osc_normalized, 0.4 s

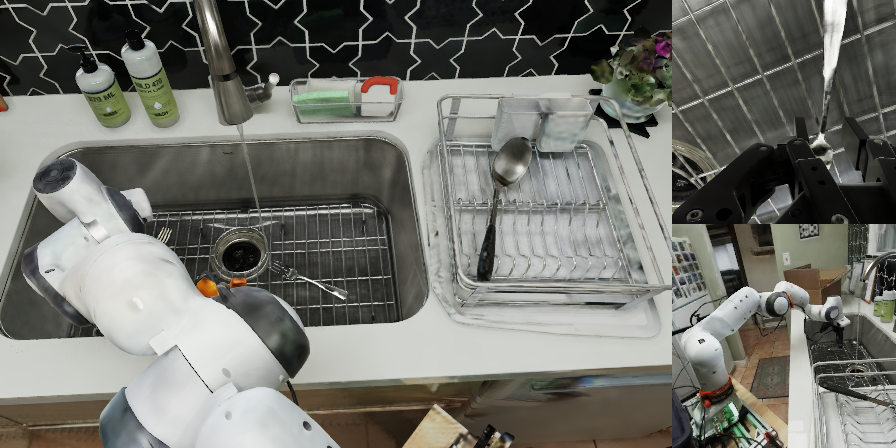R 782 -115 -171, 7 -9 -99, 93 36 3, 31. Camera 129 -10 764, 36 -40 -84, -75 -66 -1

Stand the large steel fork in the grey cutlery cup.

[0.003, 0.000, -0.004, 0.000, 0.000, 0.000, 0.28]
